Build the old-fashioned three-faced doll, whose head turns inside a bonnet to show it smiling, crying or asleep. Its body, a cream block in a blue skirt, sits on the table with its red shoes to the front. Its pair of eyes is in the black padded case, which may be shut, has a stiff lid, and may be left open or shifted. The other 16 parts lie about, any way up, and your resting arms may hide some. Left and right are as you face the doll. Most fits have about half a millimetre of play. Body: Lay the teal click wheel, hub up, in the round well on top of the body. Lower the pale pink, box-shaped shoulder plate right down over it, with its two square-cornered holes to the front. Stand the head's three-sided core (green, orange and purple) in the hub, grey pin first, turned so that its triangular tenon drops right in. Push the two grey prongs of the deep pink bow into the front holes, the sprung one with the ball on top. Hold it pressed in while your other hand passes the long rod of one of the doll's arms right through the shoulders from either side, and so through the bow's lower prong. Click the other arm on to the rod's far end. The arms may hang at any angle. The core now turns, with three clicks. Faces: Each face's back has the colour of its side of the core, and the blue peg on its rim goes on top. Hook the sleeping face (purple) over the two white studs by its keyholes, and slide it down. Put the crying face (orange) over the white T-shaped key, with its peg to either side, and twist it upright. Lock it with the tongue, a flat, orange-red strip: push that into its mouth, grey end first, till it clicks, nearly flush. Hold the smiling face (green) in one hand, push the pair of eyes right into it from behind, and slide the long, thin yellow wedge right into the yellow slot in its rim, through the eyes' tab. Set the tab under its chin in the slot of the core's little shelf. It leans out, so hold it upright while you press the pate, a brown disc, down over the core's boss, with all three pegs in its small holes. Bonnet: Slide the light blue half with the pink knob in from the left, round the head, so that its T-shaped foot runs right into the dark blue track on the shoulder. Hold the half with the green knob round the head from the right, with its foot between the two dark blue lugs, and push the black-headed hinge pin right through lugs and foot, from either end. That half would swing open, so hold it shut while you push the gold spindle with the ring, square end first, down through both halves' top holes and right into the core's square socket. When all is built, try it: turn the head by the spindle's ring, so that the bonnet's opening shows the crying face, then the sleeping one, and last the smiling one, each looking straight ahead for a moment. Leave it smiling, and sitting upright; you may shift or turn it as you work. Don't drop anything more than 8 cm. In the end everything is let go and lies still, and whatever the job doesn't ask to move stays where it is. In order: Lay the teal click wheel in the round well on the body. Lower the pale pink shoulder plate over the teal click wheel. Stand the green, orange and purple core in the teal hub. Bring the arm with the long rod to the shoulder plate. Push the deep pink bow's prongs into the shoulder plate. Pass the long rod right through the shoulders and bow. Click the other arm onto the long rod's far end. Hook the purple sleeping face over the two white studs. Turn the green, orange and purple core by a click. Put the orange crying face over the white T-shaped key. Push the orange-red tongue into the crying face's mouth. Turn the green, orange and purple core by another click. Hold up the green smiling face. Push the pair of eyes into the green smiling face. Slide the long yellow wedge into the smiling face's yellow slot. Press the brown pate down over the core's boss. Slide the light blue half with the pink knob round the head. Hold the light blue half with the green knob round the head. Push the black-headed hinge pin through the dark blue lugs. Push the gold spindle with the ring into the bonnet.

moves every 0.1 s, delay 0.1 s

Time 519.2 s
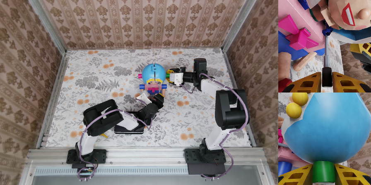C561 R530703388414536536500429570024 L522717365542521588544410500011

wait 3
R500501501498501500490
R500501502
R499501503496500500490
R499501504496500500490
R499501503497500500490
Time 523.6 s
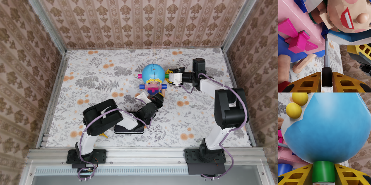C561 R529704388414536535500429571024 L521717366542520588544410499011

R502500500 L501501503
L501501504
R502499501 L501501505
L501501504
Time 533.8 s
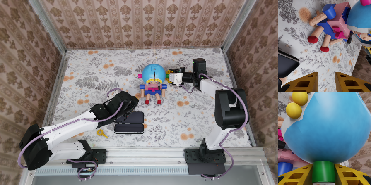C561 R530704388414536536500430571024 L489703345546566560550425544019

L451525452469501517500
L450525453469501517500
L463520460477501513500
L463521462479502513500
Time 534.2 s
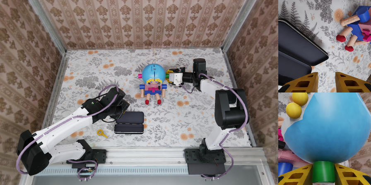C561 R530704388414536536500430571024 L474706337534585539557448564019

L461523464479503514500
L466519469482503512500
L464521469481503510533
L464525468479504509533
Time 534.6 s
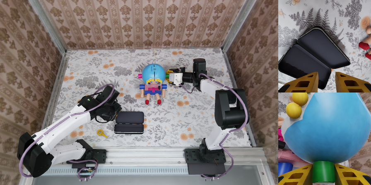C561 R530704388414536536500430571024 L464710333525593527559463572026

L465526469479503508517
L463530465476504506500
L462533461474505503500
L465532460474504502500
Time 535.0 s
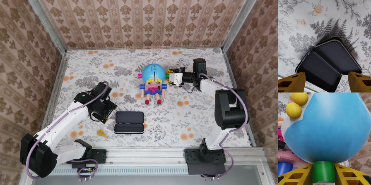C561 R530704388414536536500430571024 L454714333521596516557475578051

L468531457474505499500
L473528457476506495500
L475526457477505494500
L485520459480506495500
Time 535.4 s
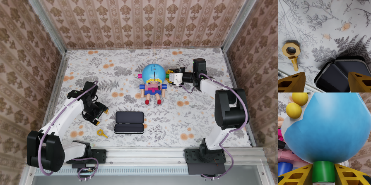C561 R530704388414536536500430571024 L441721330523597501553486584051

L492516460482507494500
L495514461483506493500
L493514461483504493500
L496513462483504493500
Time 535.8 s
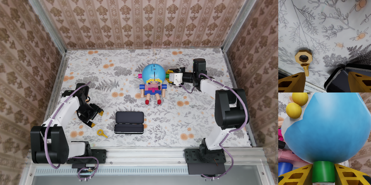C561 R530704388414536536500430571024 L435725329527596494553490584051

L500511462484504493500
L502509463485504493500
L503508462485503494500
L504508463485503494500
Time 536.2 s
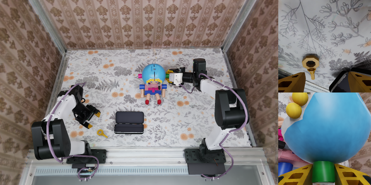C561 R530704388414536536500430571024 L431727328531595491552491585051

L506508463484503494500
L508506463485503494500
L510504464486503495500
L512502465487503495500
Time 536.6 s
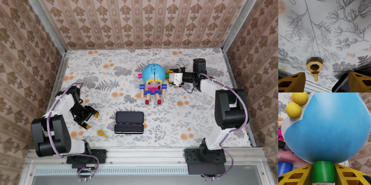C561 R530704388414536536500430571024 L429729327532594489552492585051

L513502465487503495500
L513502465487502496500
L512502465486502496500
L510500469488501497500
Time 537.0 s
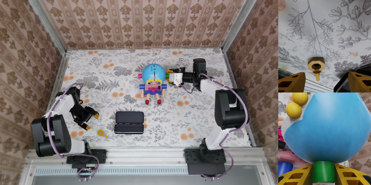C561 R530704388414536536500430571024 L430730325533593487553493585051

L508498479491501498500
L505498486495501498500
L503498493
L501498496
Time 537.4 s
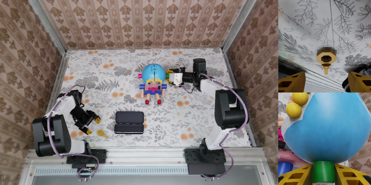C561 R530704388414536536500430571024 L432730319536591478554499584051

hold
hold
hold
hold
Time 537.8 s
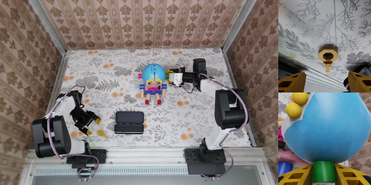C561 R530704388414536536500430571024 L433729318536591478554499584051

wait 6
L504507500500501501500
L508514499500503500500
L510518499500503500500
L509520503
L507520506
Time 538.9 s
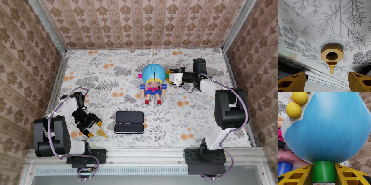C561 R530704388414536536500430571024 L435732315536590474557501582051

L506519507503499501500
L504514508503498501500
L504513509503498501500
L504512508502498501500
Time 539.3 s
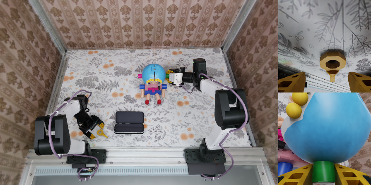C561 R530704388414536536500430571024 L436736314535590474558501581051

L504512506
L504511506
L503511506
L504511506
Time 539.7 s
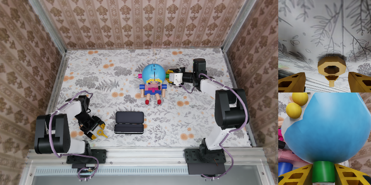C561 R530704388414536536500430571024 L437738314535590474558501581051

L504512505
L503510506
L502507507
L502505508
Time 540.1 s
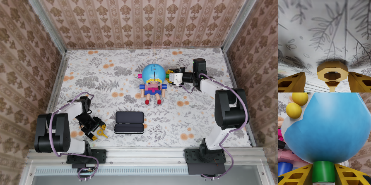C561 R530704388414536536500430571024 L438740314534590474558501581051

L502505507
L502505506
L501505506
L501504505
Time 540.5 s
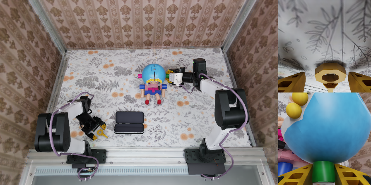C561 R530704388414536536500430571024 L438740314535590475558501582051

L501502503
L501501502
hold
hold
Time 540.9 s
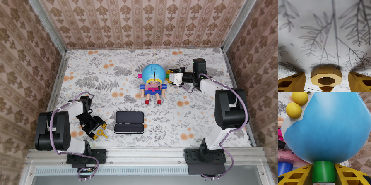C561 R530704388414536536500430571024 L438741315535591476557500582051

hold
L499500500500500500460
L499500500500500500460
L499500500500500500467
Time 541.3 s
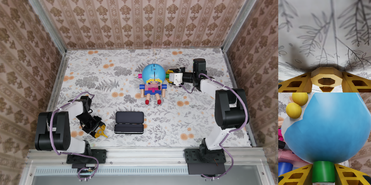C561 R530704388414536536500430571024 L439741315535591476556500583033

L499500499500500500467
L499500499500500500467
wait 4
R499499500 L500485499
R498499500500499499490 L500471499500501501490
L500469500
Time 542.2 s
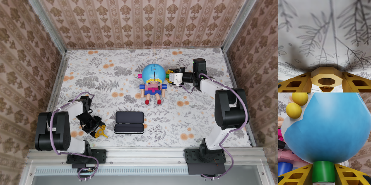C561 R530704388414536536500430571024 L439741315535591476556499583034

L505461506503505504490
L510458508504509507490
L511461507504509508490
L511460510507509510490
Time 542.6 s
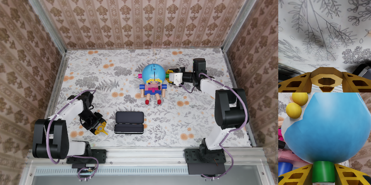C561 R530704388414537536499430571024 L442731318532592479563496578034

L511461510508509512490
L509466510508507511490
L510465515512507511490
L511465517514508511490
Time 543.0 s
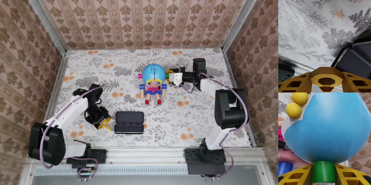C561 R529704388414537536499430571024 L447722322523596484572494569034

L509469515512507509490
L511468520515507509490
L511469521517508511490
L518466526520512512490
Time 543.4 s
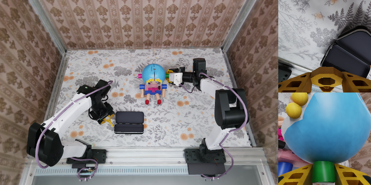C561 R529704388414537536499430571024 L452715327515599494580491560034

L520466530521512512490
L519467533522511513490
L519467534523510513490
L520465535525510513490
